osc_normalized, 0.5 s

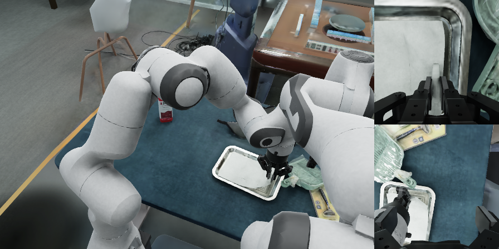R 332 -243 323, 1 1 -100, -100 -3 -1, 85. L 427 -161 51, -4 -3 -100, -12 -99 3, 9. Camera -332 -123 1012, 66 26 -71, 37 -93 0

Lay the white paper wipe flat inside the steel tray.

[0.000, 0.000, 0.000, 0.000, 0.000, 0.000, -1.00, -0.003, -0.007, -0.020, 0.000, -0.004, -0.004, 0.99]
